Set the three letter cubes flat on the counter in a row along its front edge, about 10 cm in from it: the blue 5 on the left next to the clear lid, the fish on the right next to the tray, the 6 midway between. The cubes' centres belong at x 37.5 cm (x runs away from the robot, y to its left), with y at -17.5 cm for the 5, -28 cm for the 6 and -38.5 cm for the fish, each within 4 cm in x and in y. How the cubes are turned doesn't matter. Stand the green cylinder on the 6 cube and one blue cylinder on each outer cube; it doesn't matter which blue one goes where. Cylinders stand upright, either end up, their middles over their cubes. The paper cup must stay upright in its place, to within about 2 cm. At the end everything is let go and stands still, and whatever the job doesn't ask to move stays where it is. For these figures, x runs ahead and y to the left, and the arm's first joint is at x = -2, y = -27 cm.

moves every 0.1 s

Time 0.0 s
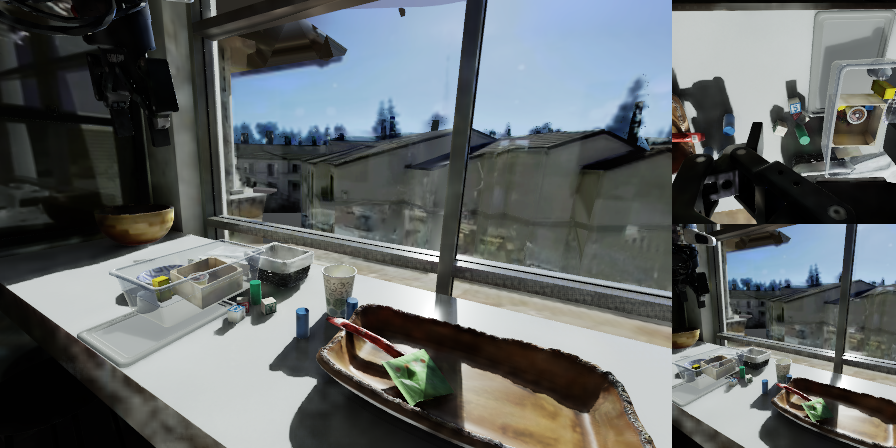C512 R433500357495597525414483548089e378440236

R504510510499495499469
R508520520498491499469
R512527528498488498473
R514533534497486498483
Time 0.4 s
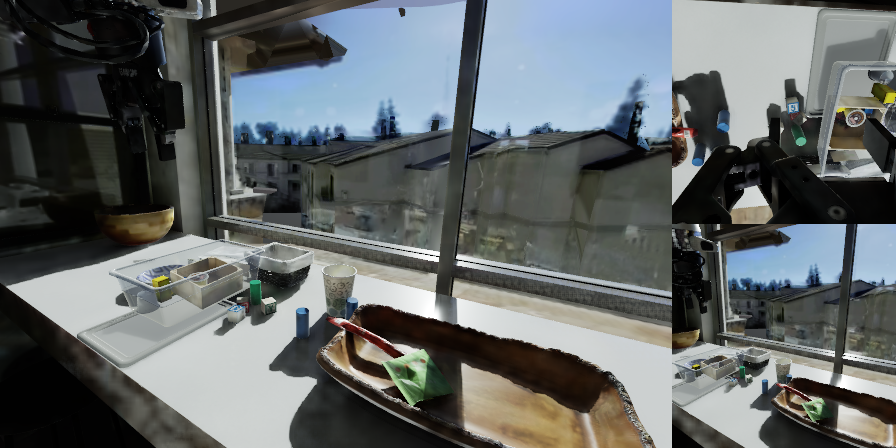C512 R434504361495597524411485542061e381437239

R516535536497484498494
R518535537496483497500
R515524529497487498500
R516523530497487497500
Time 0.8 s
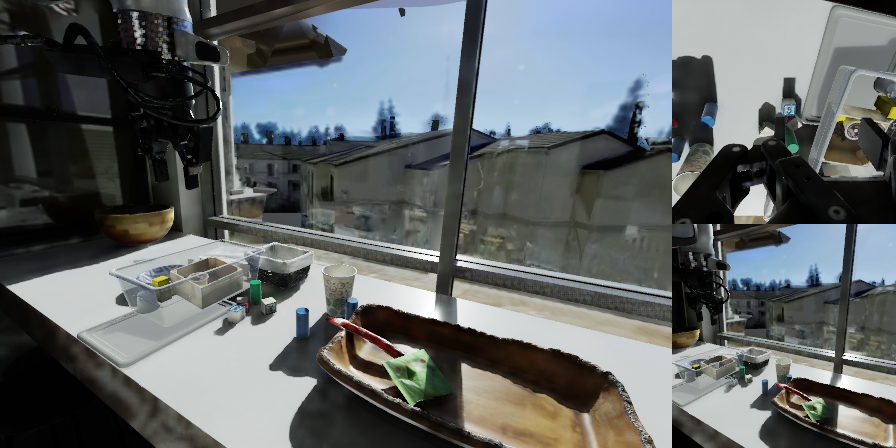C512 R437515370493598520405487530058e389429251

R517523532498486497500
R519526535498485497500
R516520528498488497500
R516523530497488497500
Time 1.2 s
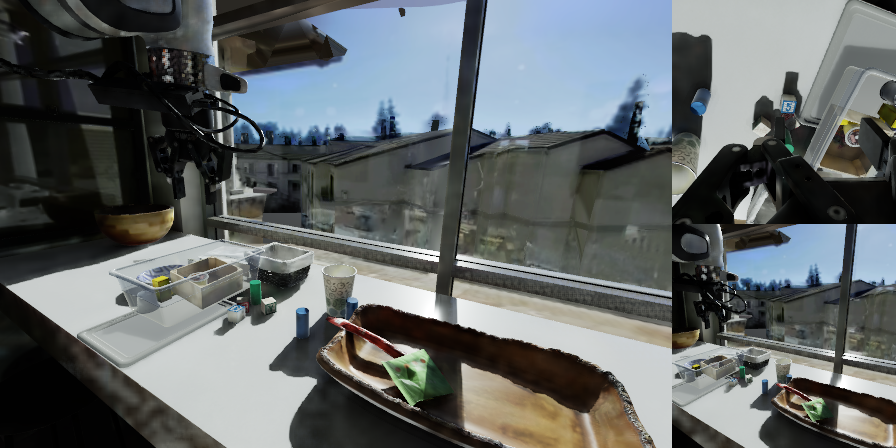C512 R440523377493598517402489519058e396424262

R517525532497486497500
R518528536497484497500
R516522529498488497500
R517525530498488497500
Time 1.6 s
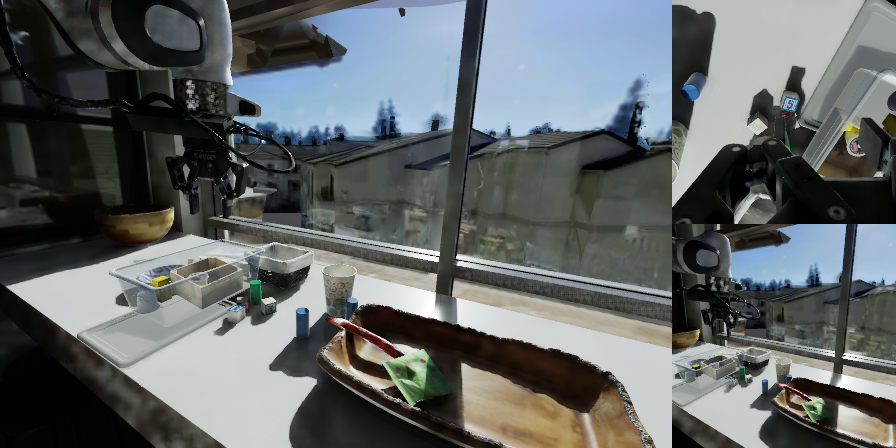C512 R443530385493599514401492507058e402422275

R518527532498486497500
R518530535498484496500
R516523529498488497500
R516526530498488497500
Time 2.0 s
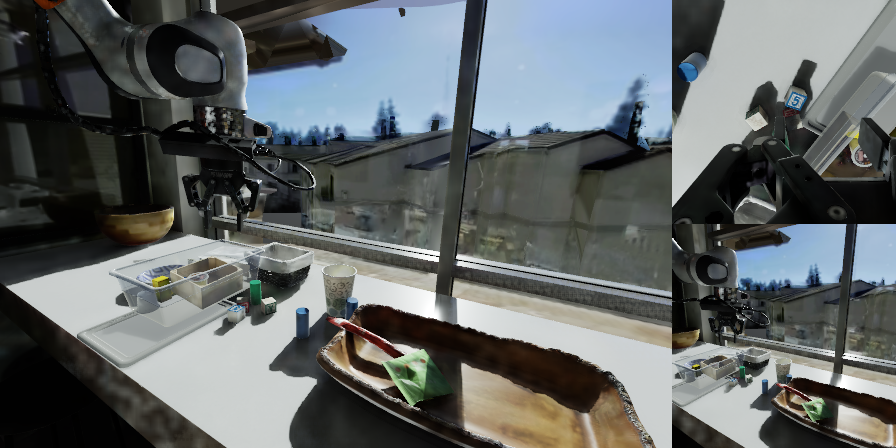C512 R446539392493599511400494495058e406422287

R517528532498486497500
R518531535498484496500
R515524529498488497500
R516527530498488497500
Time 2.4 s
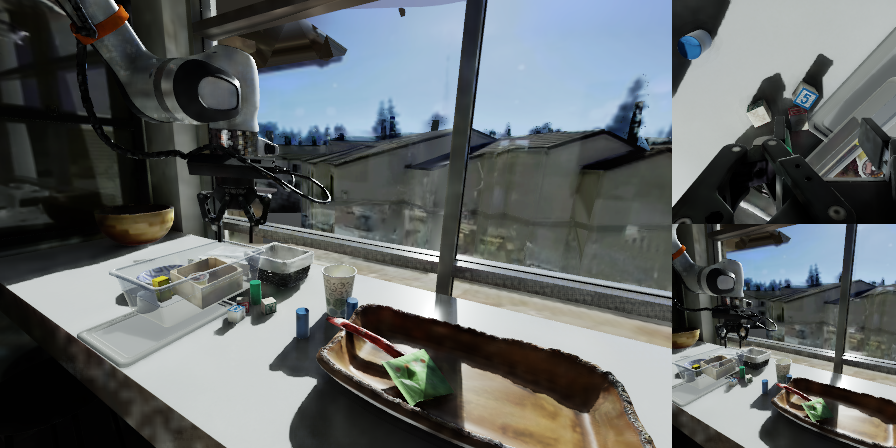C512 R449547399494599508402495482058e410424300

R517529531498487497500
R518533534498485497500
R515526528498488497500
R515529529498487497500
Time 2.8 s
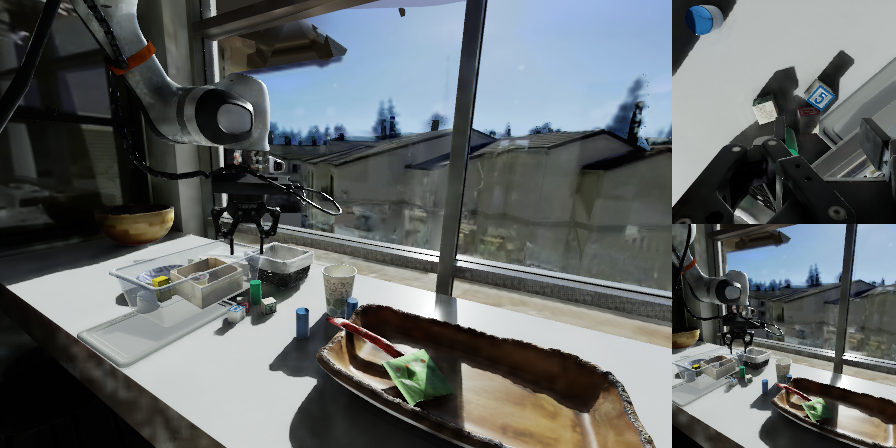C512 R453556406495600505404496471058e414428311

R514531530499486497500
R516534533499484496500
R513527527499488497500
R513531527498487496500
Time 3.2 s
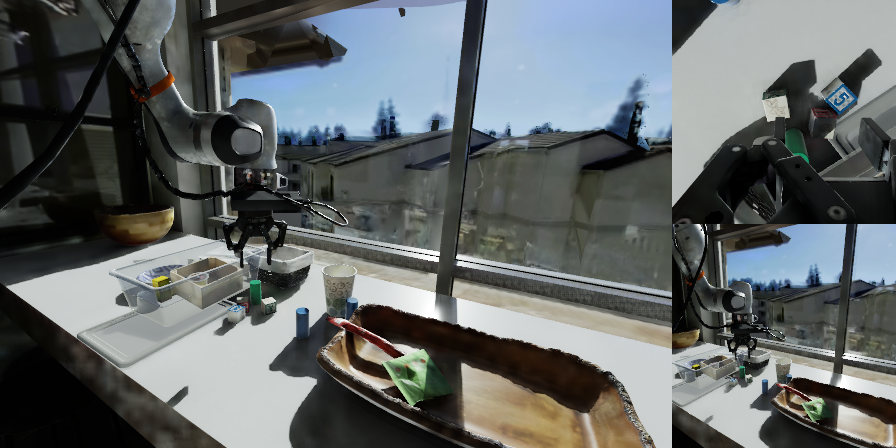C512 R455565412496600502409497460058e417433321

R512532526498487496500
R512533525499486496500
R511530523499488497500
R510527519500490498500
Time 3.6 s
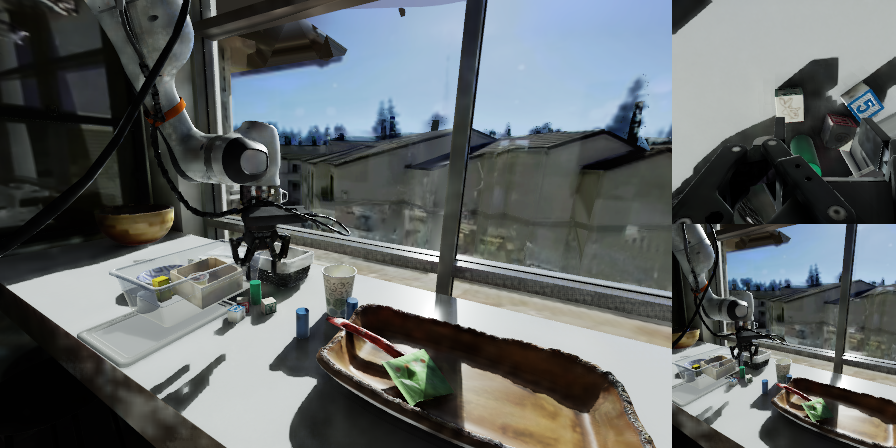C512 R457575417498600500414498449058e419439330

R509523515500493498500
R508518512500495498500
R507514510501496499500
R507511509501497499500
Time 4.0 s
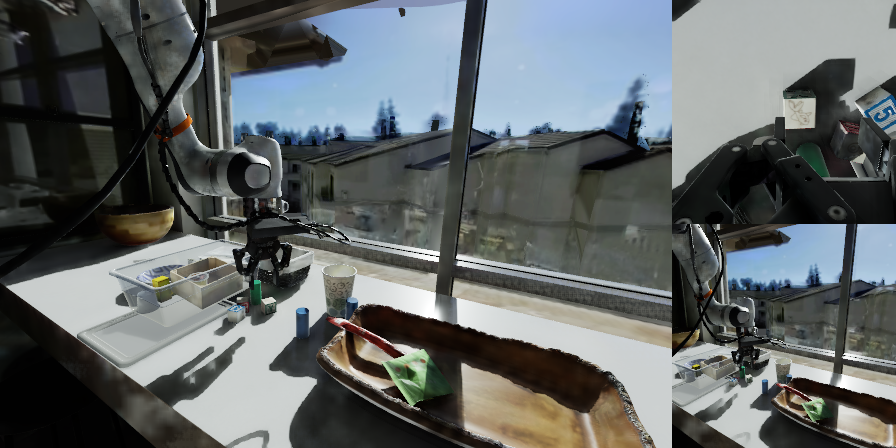C512 R458581419499600499416498446058e420443334

R506509508501497499500
R506508507501497499500
R506508507501497499500
R506508507501497499500
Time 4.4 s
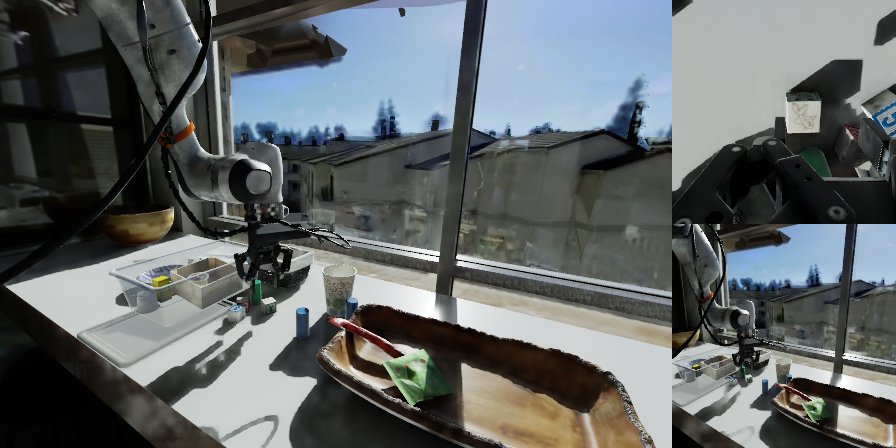C512 R458584419499600499416498445058e421444336

R506505507
R505503506
R505500506
R505499505
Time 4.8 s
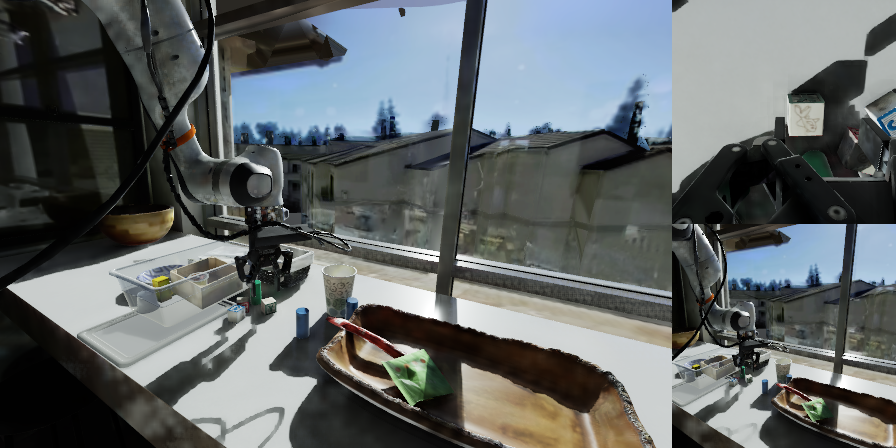C512 R458586420499600498417498445058e421446337

R505498505
R505498505
R504499504
R503500503
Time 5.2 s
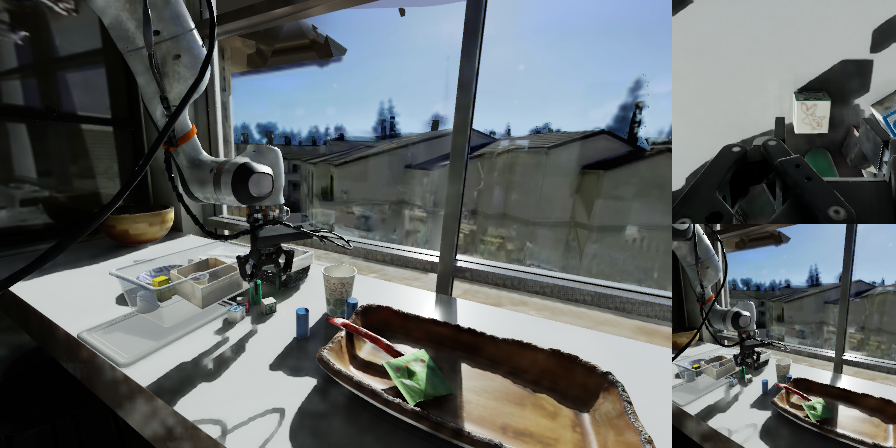C512 R459585421500600499417499444058e422446337

hold
hold
hold
hold
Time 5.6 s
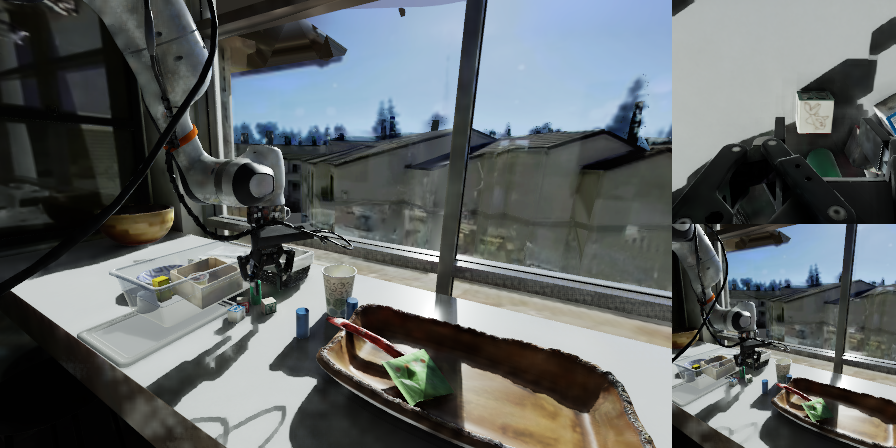C512 R459586421500600500418500443058e422446337

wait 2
R500507500
R501513500500501500500
R501517500
R502518500
R501513501
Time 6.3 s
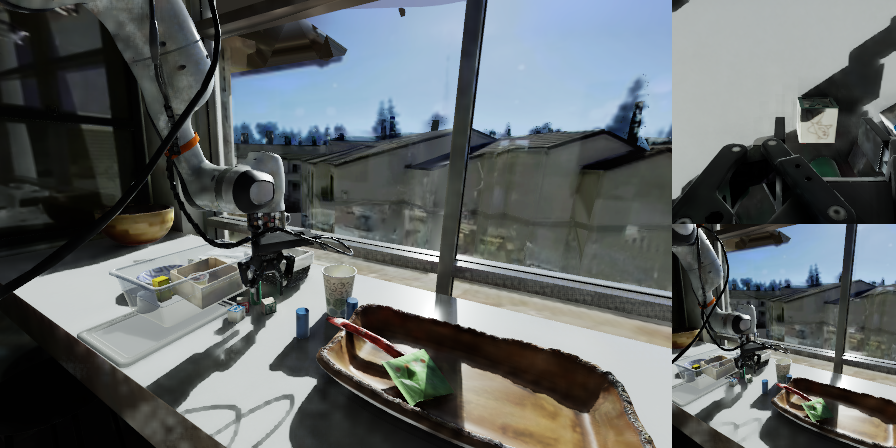C512 R460589421500600499418500443058e423448339

R501511501
R500509502
R500508501
R500509501
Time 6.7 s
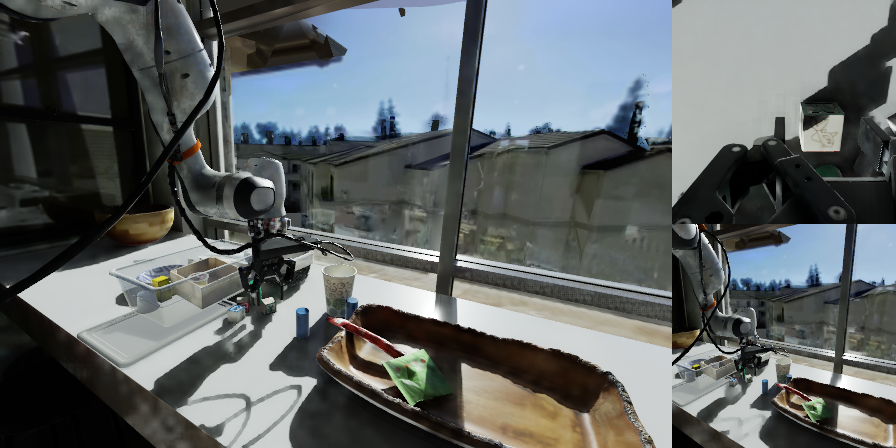C512 R460593421500600499418500443058e424450341

R500510501
R500508501
R500505501
R500502501
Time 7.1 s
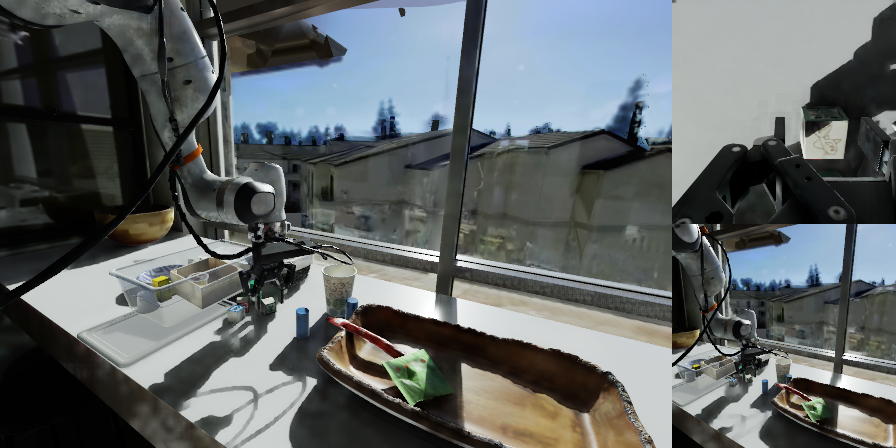C512 R460595421500600499418500443058e424451342

hold
hold
hold
hold
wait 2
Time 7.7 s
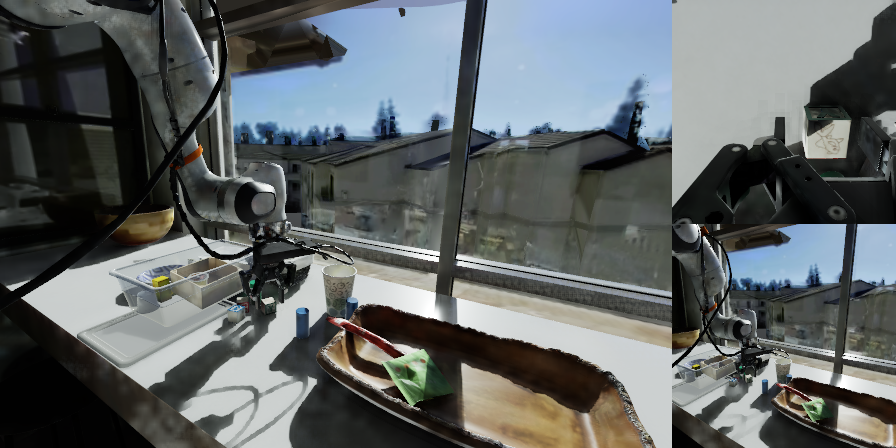C512 R460595421500600500417500443058e424451342

R498500500500502500460
R499500500500502500460
R499500500500501500460
R499500500500501500460
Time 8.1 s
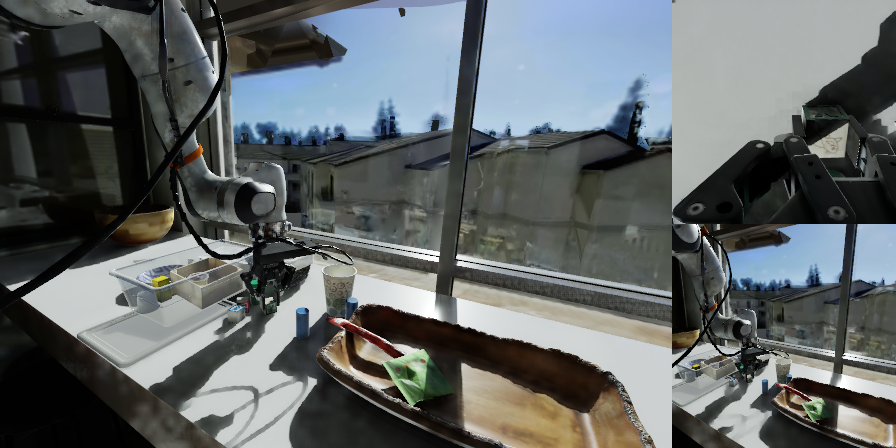C512 R460595421500600500417500444032e424451342

R499500499500501500466
R499500499500501500470
R499500499500500500470
R499500499500500500470
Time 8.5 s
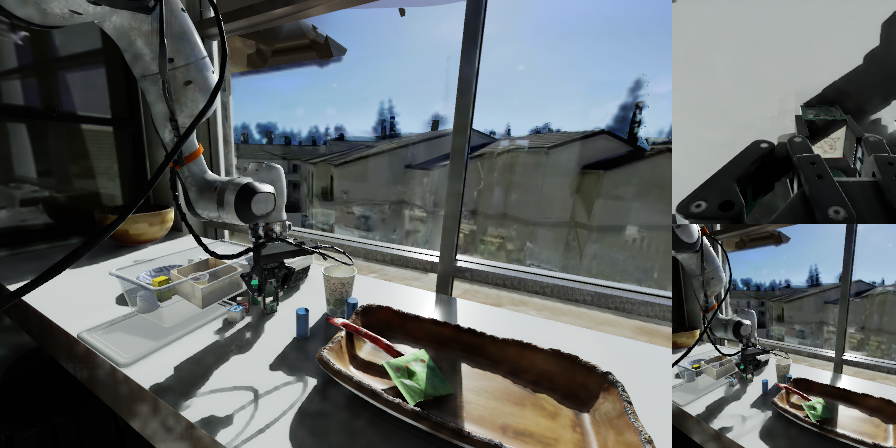C512 R460595421500600500417500445030e424451341

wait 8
R499491498
R500482497500499500490
R502474485500496500490
R505468472500493500490
R508469458499490500490
R511472448499489500490
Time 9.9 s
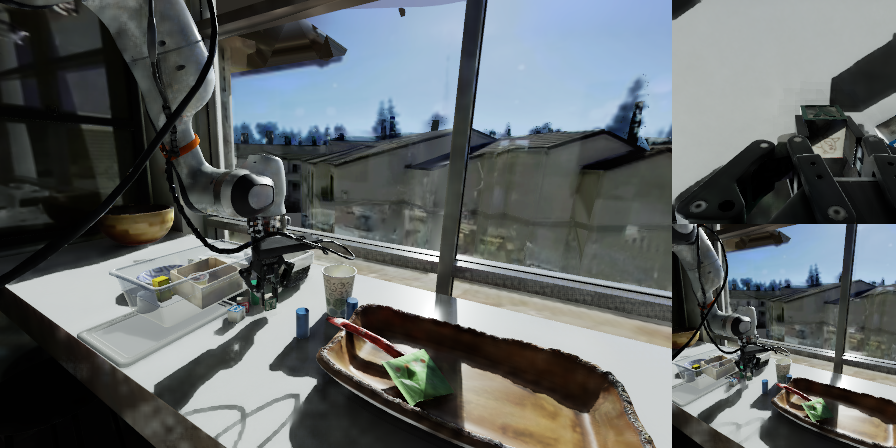C512 R460591418500600500419500442030e424447338

R512476445499489500490
R512481444500488499490
R511484444500488499490
R511485445501487499490
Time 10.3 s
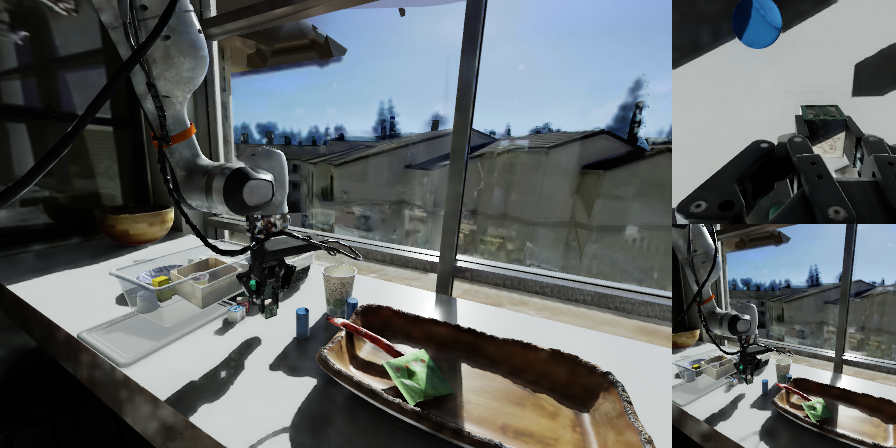C512 R464587403499600499424499435030e424440330

R511486445501487499490
R511487446501487499490
R510487446501487499490
R510488447501487499490
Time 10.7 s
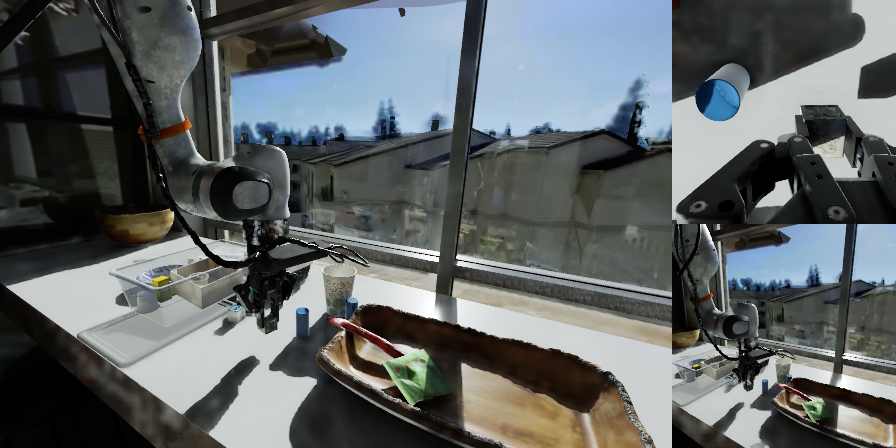C512 R467586386499600499431499427030e425435322

R510488448501487499490
R510489449501487499490
R510490449501487498490
R510491449501487498490
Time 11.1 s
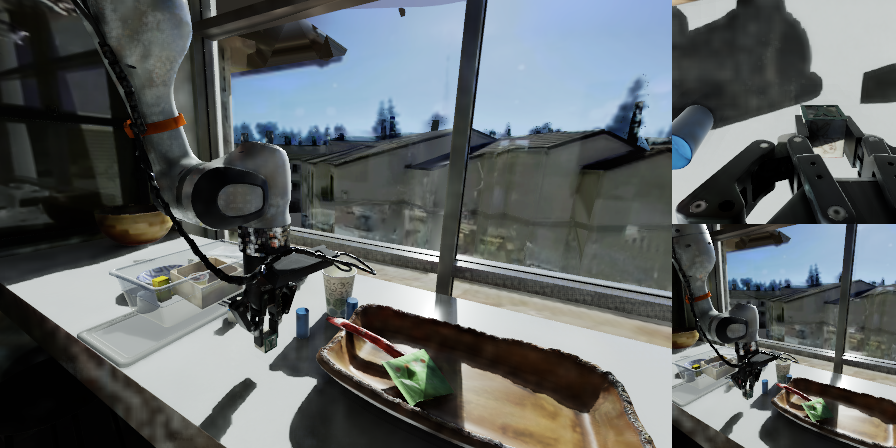C512 R470586371499600500439499421030e425432315

R511492450500487498490
R509492464500490499490
R509496469501491499490
R509500474501492499490
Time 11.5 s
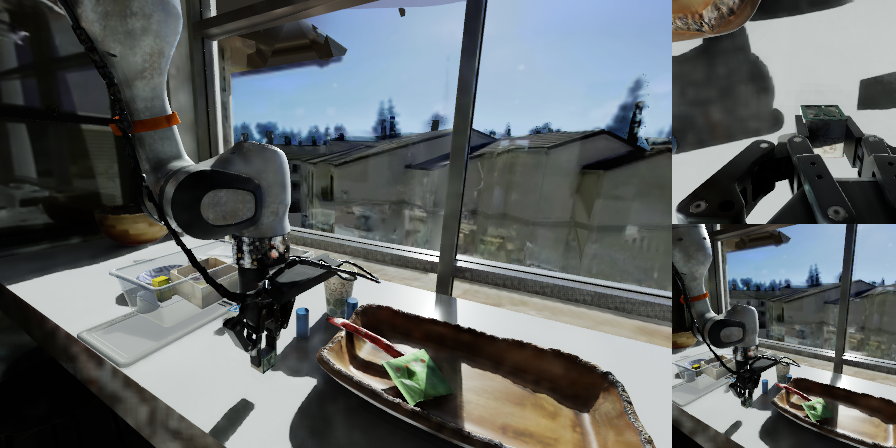C512 R472587360499600499445499416030e426430310

R509504475501493499490
R508505477501494499490
R507502485501496499490
R506504492501497499490
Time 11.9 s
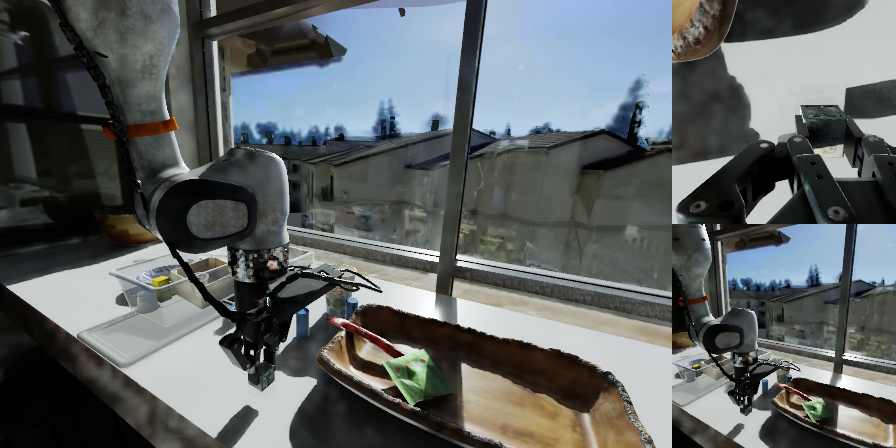C512 R473589353499600499448499415030e427430309

R506506498
R506508500
R506510501
R506511501
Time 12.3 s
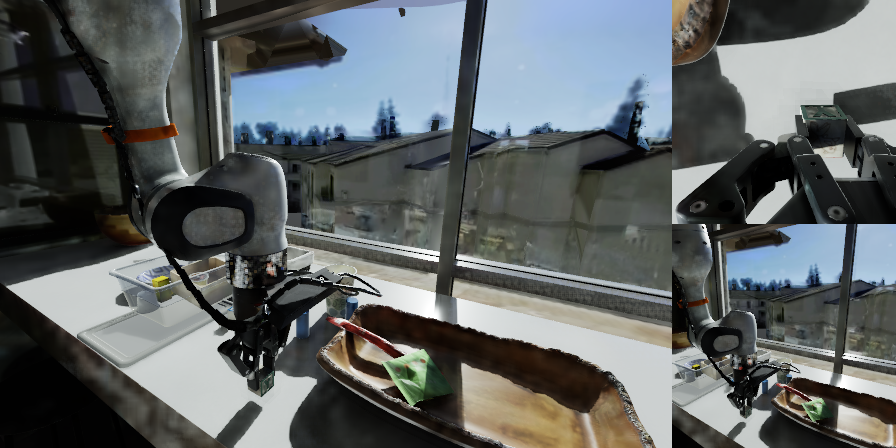C512 R473591352500600500448500415030e428431311

R506511502
R506511503
R507508503
R507505504
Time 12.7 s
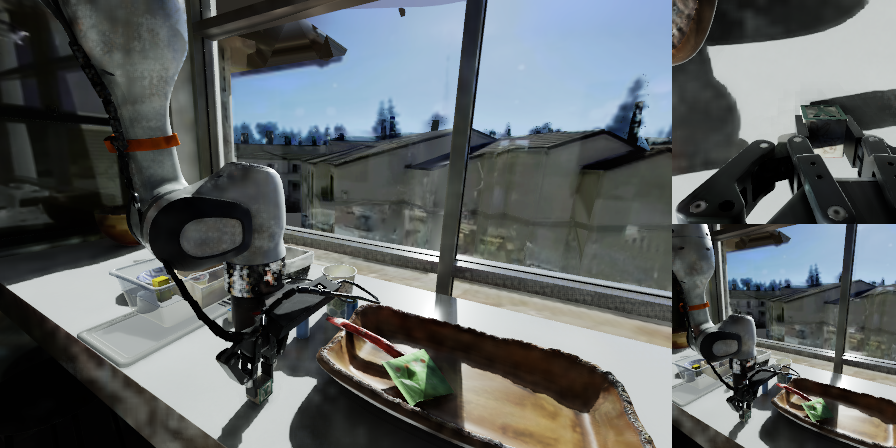C512 R472594352500600499448499415030e430432312

R508502504
R509500505
R509499505
R509500505
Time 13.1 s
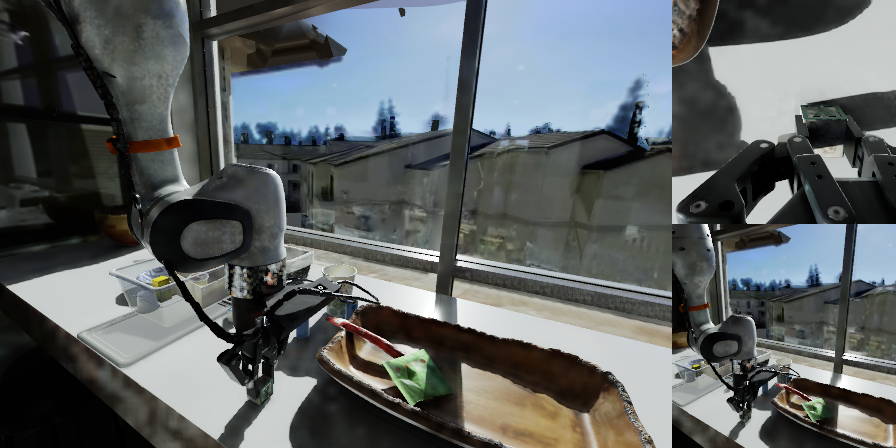C512 R473594352500600500449500414030e430433313

R507500503
R504501502
hold
hold
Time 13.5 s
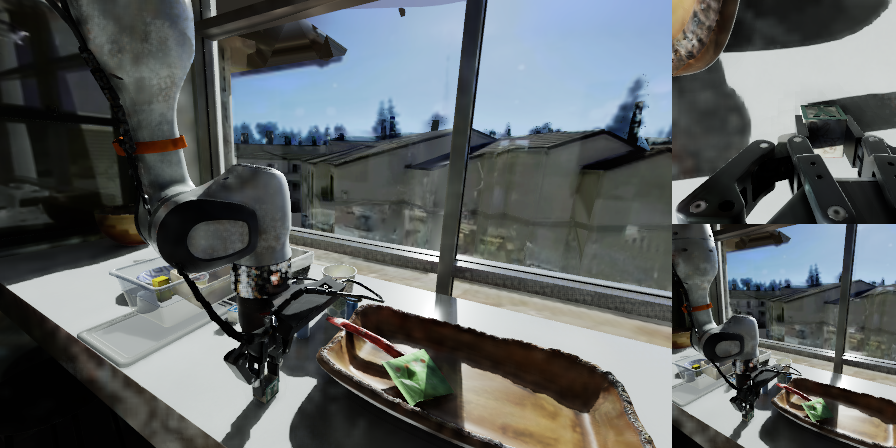C512 R474595353500600500450501414030e431433313

hold
hold
hold
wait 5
R500499499500500500526
